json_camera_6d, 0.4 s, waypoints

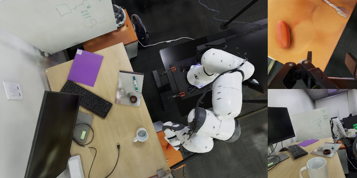R 312 432 1200, -23 40 89, -70 -71 14, 64. Camera 1126, 0 -9 -100
{"arm": {"position": [0.312, 0.432, 1.200], "rotation": [-0.680, 0.585, -0.443, -0.696, -0.705, 0.136], "gripper": 0.064}}

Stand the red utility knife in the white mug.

{"arm": {"position": [0.382, 0.508, 1.243], "rotation": [-0.504, 0.655, -0.563, -0.836, -0.535, 0.127], "gripper": 0.064}}
